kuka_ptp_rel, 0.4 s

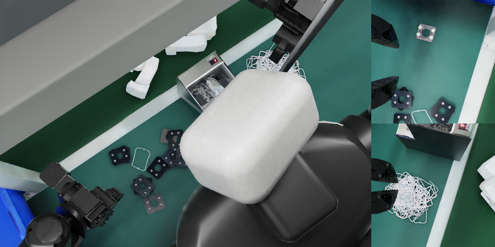R joints -77 -83 88 -120 -134 66 -49, 271 -327 153, 0 3 -100, 31 -95 -3, 11. L joints -75 86 -114 -140 140 9 65, 202 264 87, -1 -1 -100, 27 -96 0, 51. Camera 73 110 1128, 19 -13 -97, -57 -82 0

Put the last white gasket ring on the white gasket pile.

R: PTP_REL {A1 -1.96, A2 4.36, A3 -0.24, A4 -1.93, A5 -8.48, A6 -1.88, A7 -7.55}
R: GRIP(11.0)
L: GRIP(51.3)
